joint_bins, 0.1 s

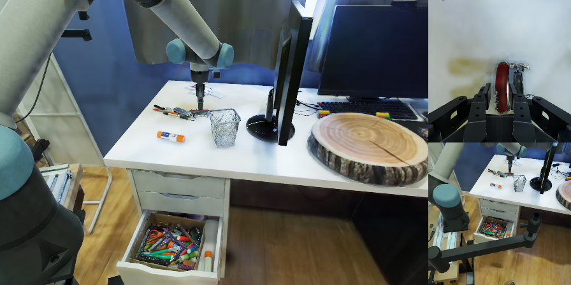R joints -136 -41 78 -127 -90 56, 440 602 44, 0 0 -100, -22 -97 0, 27. Camera 237 -313 490, 23 79 -57, 96 -27 1

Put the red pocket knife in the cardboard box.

128 128 128 128 128 128 80
